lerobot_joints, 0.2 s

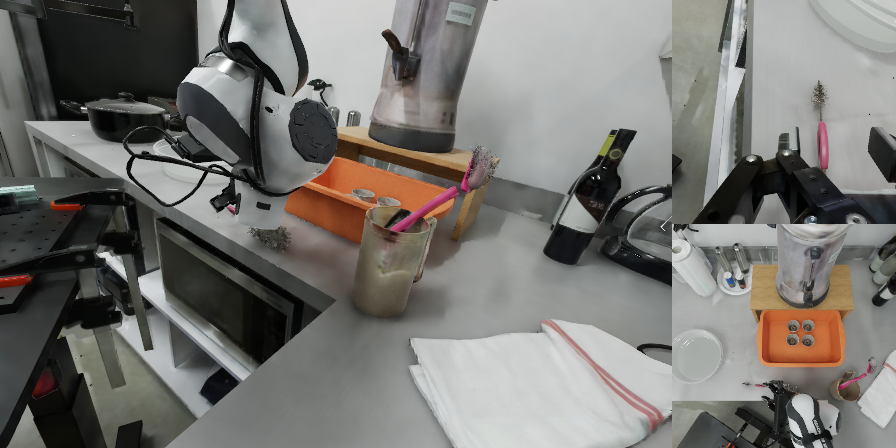R joints -71 53 50 -137 12 140 19, 395 82 65, -16 82 -54, 83 41 37, 55. Camera 318 -512 299, 43 80 -42, 90 -41 14
{"j1.pos": -71.0, "j2.pos": 52.8, "j3.pos": 49.8, "j4.pos": -136.9, "j5.pos": 11.6, "j6.pos": 139.8, "j7.pos": 18.9, "grip.pos": 62}

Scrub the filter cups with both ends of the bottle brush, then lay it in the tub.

{"j1.pos": -70.6, "j2.pos": 52.9, "j3.pos": 49.6, "j4.pos": -136.8, "j5.pos": 11.2, "j6.pos": 140.1, "j7.pos": 18.7, "grip.pos": 60}
